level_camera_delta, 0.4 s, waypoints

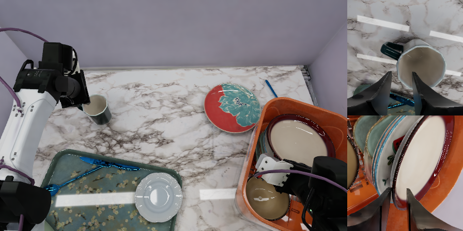R 339 615 149, 4 72 69, 29 -67 68, 23. L -298 630 374, -12 86 49, 97 -1 25, 31. Camera 772, 0 89 45, 100 0 0

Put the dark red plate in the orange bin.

R495493467489503501499 L500500500500500500499
